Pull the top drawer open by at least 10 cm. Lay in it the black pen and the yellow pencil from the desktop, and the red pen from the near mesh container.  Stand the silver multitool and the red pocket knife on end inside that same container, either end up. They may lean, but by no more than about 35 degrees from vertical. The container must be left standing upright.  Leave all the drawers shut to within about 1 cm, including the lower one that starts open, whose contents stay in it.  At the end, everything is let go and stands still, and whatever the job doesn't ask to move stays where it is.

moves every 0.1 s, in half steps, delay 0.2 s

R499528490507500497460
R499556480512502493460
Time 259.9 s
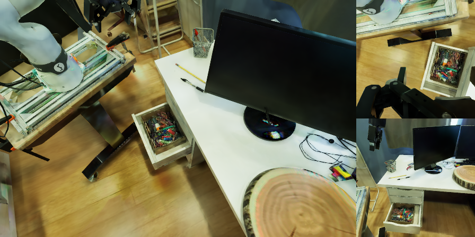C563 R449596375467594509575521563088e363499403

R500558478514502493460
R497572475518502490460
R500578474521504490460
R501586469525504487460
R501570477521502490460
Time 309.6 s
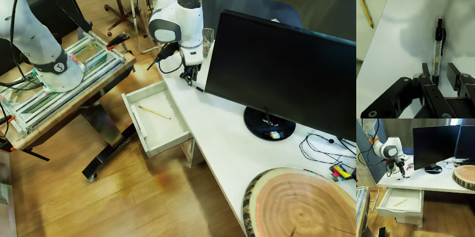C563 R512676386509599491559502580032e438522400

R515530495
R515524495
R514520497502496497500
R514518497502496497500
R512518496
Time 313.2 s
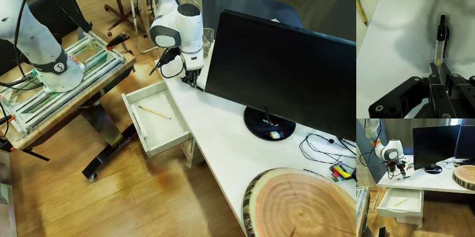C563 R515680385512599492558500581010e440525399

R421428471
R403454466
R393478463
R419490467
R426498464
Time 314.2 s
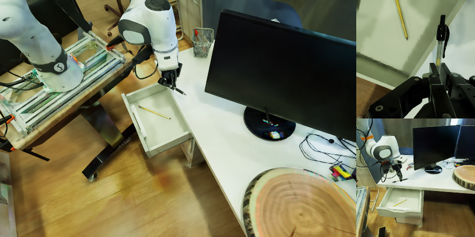C563 R490670374510599491559501581010e428511392

R452538453
R463534457
R475552453
R484568454
R488584452
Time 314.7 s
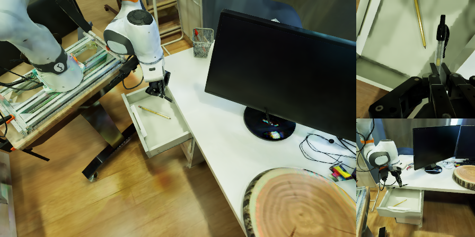C563 R479674366510599492559500581010e430511383

R494578461
R499588464
R509596468
R513606468
R514594474
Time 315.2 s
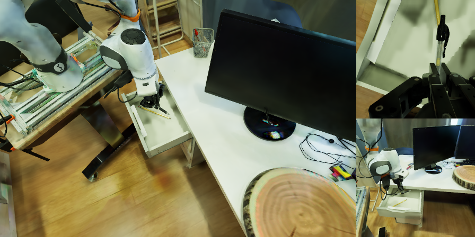C563 R473684358510599491559501581010e438519374

R518602483
R520604491
R523602498
R522588500
R521580501
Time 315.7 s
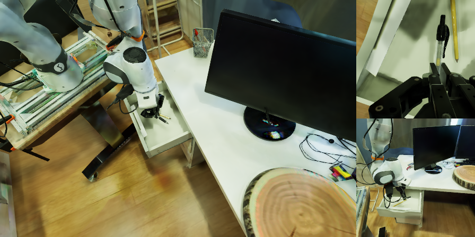C563 R472697353510599491559502581010e447531367

R521570501
R521564501
R519554503
R518550502
R517546504
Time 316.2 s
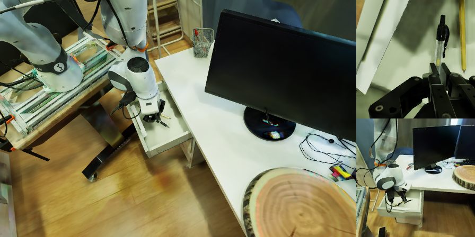C563 R472707353510599491558502581010e453542365

R517544504e516546489
R517544504
R513544501
R513540499
R512536500
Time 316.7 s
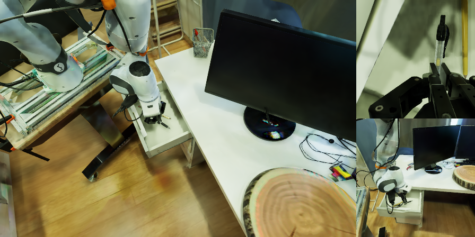C563 R473711354510599492557501582010e454546364

R513530501
R512526500
R512522500
R512522500
R510520499
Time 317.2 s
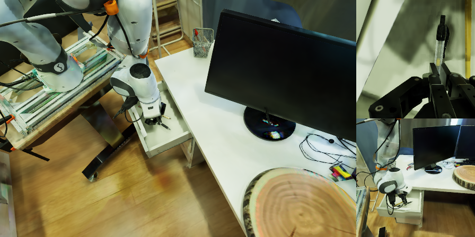C563 R473713354510599492557501582010e455548364

R506516499501502498522
R503510499500502500522
R501504498500500500521
R500498500500500500513
R500496500
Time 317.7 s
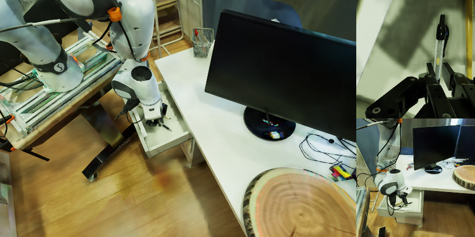C563 R474716354511599492558500581023e456551363

R499494502
R499494502
R499494502
R499494502
R499494502
R499494502
R499494502
R499494502
R499496502
R497496501
R496496502
R496498502
R496498502
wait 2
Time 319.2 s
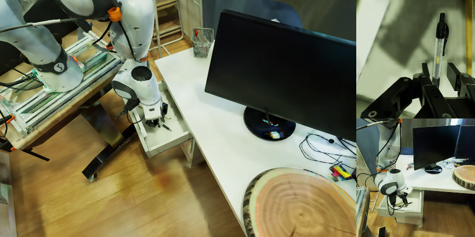C563 R475716353511599492558500581032e456551363

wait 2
R500466500
R502434501
R505392518502502504491
R506362535506504506491
R510350566510506511493
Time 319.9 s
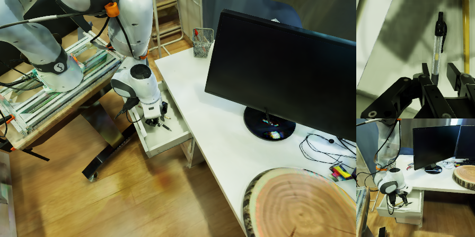C563 R475712353512599492558500581031e454547364

R514348590512510515500
R516354605514512516500
R516358612514514516500
R519364612514514516500
R519368607514514516500
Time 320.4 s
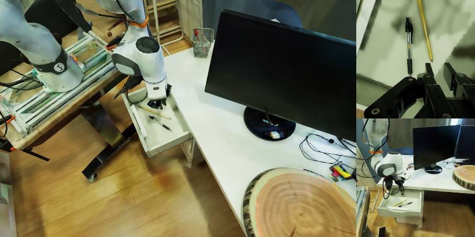C563 R479688366505600498561499580022e441523373

R529376604514516516500
R540382604514516516500
R552404593513514513500
R561424582511514512500
R563442572510512511500
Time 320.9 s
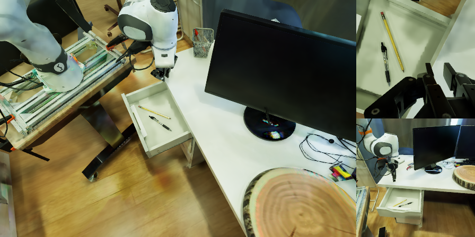C563 R483666388494600507566498575022e423506383

R554466553508510510500
R559474557508510510500
R566478564510510511500
R577478573510512511500
R572488562509510508500
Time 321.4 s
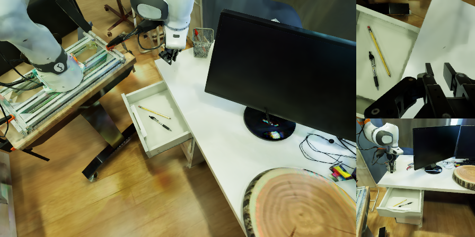C563 R490654399489599513569499572022e419504385

R575494565509510508500
R578500567510510511500
R587498572511510512500
R579504562510510511500
R582504565510510511500
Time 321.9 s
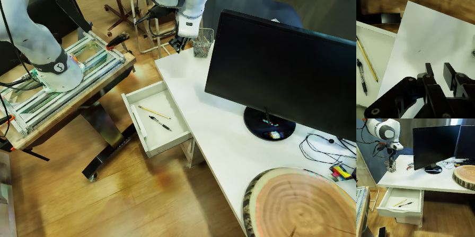C563 R500649409485597518572498569022e422506386

R583504567510510511500
R589500576510510511500
R578502567508508510500
R578504567508508510500
R574506562510508511500
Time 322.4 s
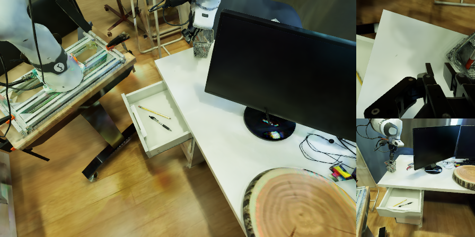C563 R510645420481595523575499567022e429511388

R572506558510510511500
R568508553508508510500
R560510548506508509500
R549514538506506506500
R539522535506506506500
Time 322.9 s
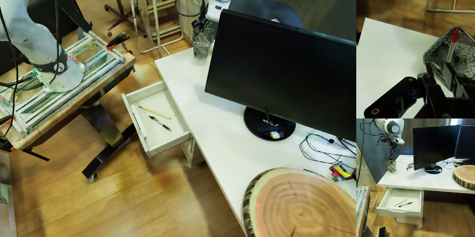C563 R519642428478594527576500565022e435516390

R532528532504506505500
R527530532504506505500
R526532531504506505500
R524532530504506505500
R524530530504506505500
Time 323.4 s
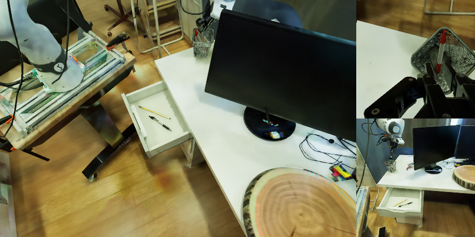C563 R523643432476593528577500564022e438519391

R523528527504506505500
R524524522504504505500
R521520518503504502500
R521518516503504502500
R518516516503504502500
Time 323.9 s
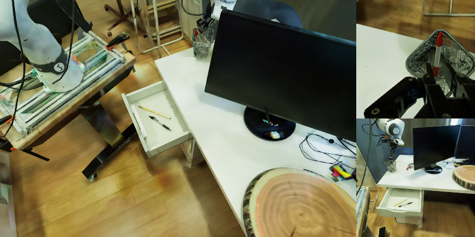C563 R524645434476592529577500563022e440522391

R516516515503504502500
R516516512
R512512508
R507508504
hold
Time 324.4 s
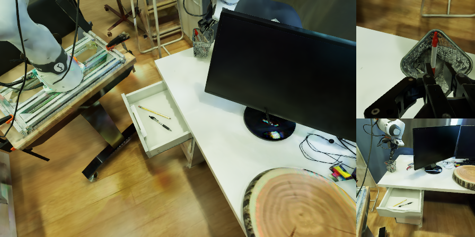C563 R525647435475592531578500562022e442523392

hold
R498494499
R497494498
R497496498
R495496497
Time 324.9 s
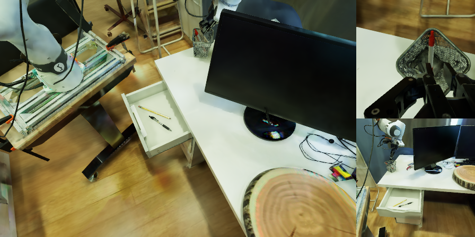C563 R526648436475592531578500562022e443525392

R495496497
R495496497
R495496497
R495496497
R492516505502498497500
R490534512505496492500
R487556520506496490500
R488566523505494489500
R493558519504494491500
R495556518503496492500
R499550516504496493500
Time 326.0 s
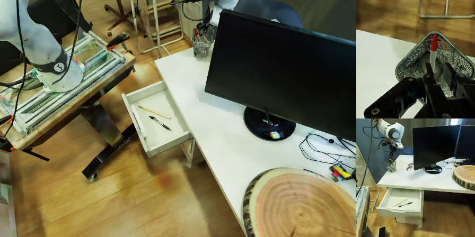C563 R524653438477592532578498562022e443526393

R503544514504496493500
R504540512504496493500
R504536512504496493500
R505530510503496495500
R505528510503496495500
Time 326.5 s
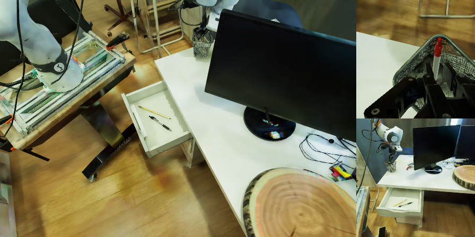C563 R522659440477592532578498562022e444528394

R504530512503496495500
R507528512504496493500
R505530510504496493500
R504532509504496493500
R502528508503498495500
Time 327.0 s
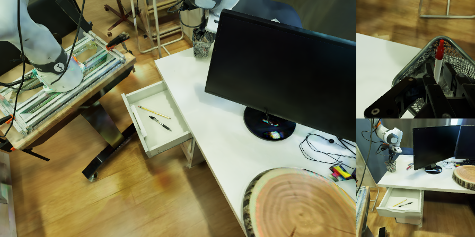C563 R522661441477592532578498563022e445529395

R505524508503498495500
R506520506503496495500
R507518507504496493500
R507516507504496493500
R507516507504496493500
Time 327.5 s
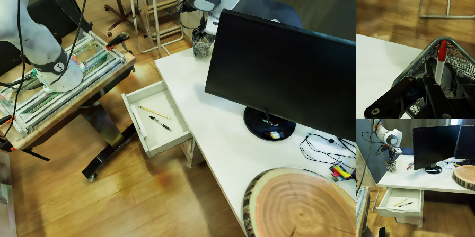C563 R521663441477592532578498563022e446530395

R504516505
R503510502502498497477
R503504499501500498477
R501500498500500500480
R501496498500500500489
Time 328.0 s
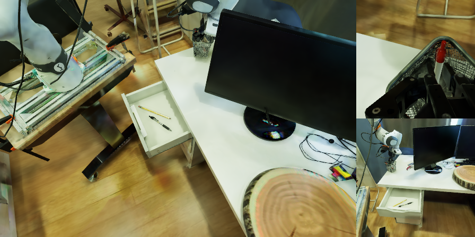C563 R522665442479592533577495564015e446530395

R501496498500500500490
R501496498500500500490
hold
hold
hold
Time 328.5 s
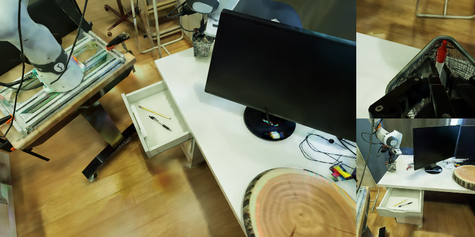C563 R522665442479592533577494564010e446531394

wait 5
R501488498506500506490
R501480498513500513490
R499462502515500514490
R498450503515500514490
R492432512511500509490
R485416519506500506490
R477388525
R467366529
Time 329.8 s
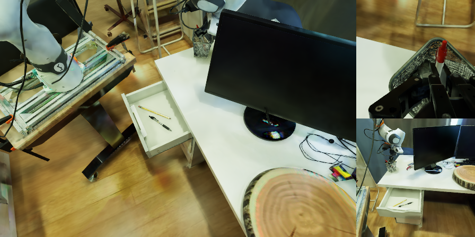C563 R523658442474588539577494563010e446529391

R457350527498502506490
R447342523498504506490
R429378500495502504490
R412418477492500502490
R402454461490498501490
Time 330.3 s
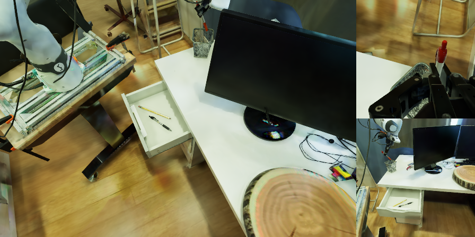C563 R520633448474587541576492565010e437518390

R396490448489496498490
R400510438489494495490
R403526429488492492490
R424524437490494494490
R427524436489494491490
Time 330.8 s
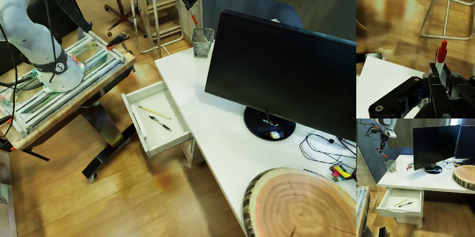C563 R506626443474589537574494567010e423507389

R427524436489492491490
R420524432488490490490
R432518442489492491490
R432518442490492489490
R430518439490492489490
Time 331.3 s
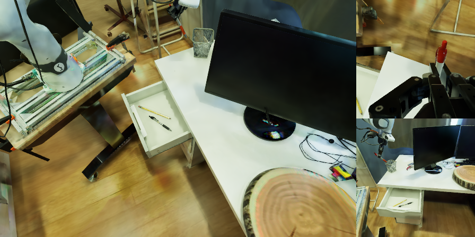C563 R493631433475591532570494571010e414502387

R424522433490492489490
R435516442492492490490
R433514441492492490490
R432516440490492489490
R426518434490490489490
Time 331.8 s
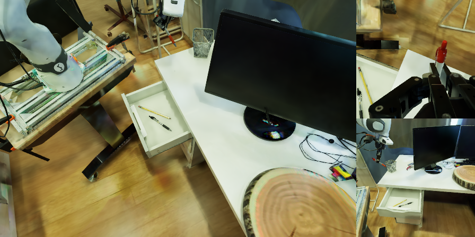C563 R481636425478593528567494574010e406498386

R438514444492492490490
R440518442492492490490
R442522439490490489490
R436528433489490488490
R448522443490490489490
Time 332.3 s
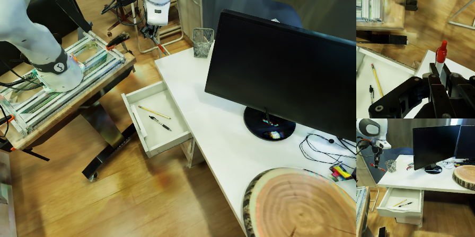C563 R469640416480595523563494577010e398496385

R457532441490490489490
R465540440491488487490
R468552432491488487490
R475544443492490490490
R487556446491490492490
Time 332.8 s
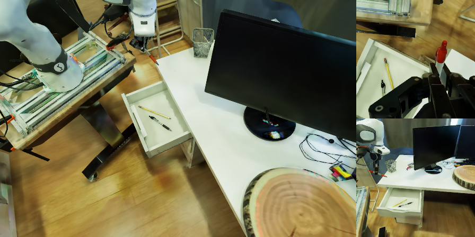C563 R460647406485597517558495581010e394495384

R502568449491488492490
R508582446491488492490
R509574456493490496490
R515580458493490496490
R524584459493490496490
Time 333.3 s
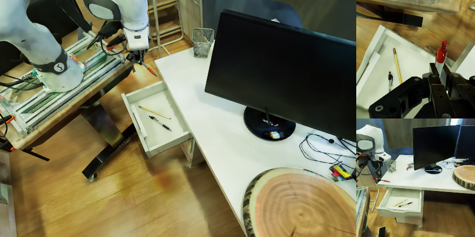C563 R457657397491599511553495584010e400497384

R534592458492490495490
R533578467495492497490
R537584464495492497490
R541590462494490494490
R543598459494490494490
